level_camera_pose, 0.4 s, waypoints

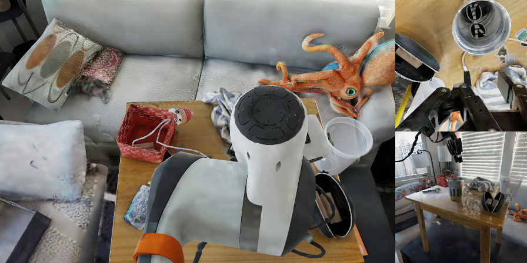R 138 580 276, 19 95 26, -85 2 53, 39. Camera 800, 1 84 54, 100 -1 0
R535645319519595526415502553039

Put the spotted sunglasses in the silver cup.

R532644318515596525414501550039
